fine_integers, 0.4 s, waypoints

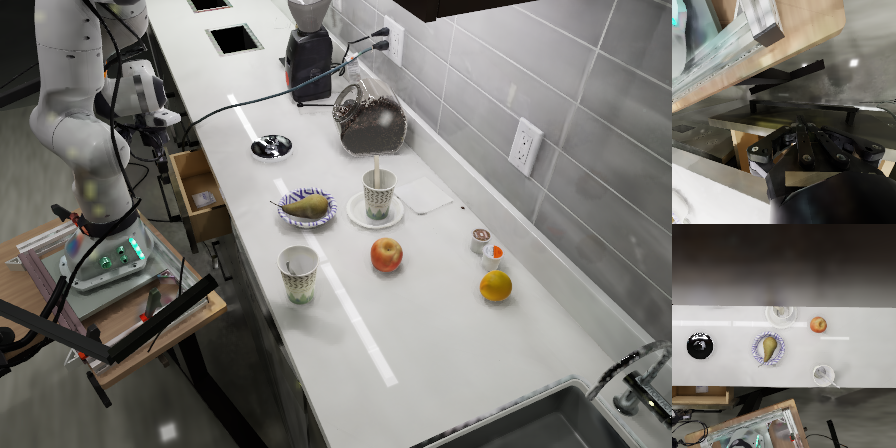R 222 212 -56, -13 -30 -95, 29 90 -33, 0. Camera -191 -1013 876, 49 54 -68, 74 -67 0
22244,21208,-5638,-4742,-29822,4919,45

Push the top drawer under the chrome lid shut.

27669,19712,-5991,-4536,-33630,5925,5
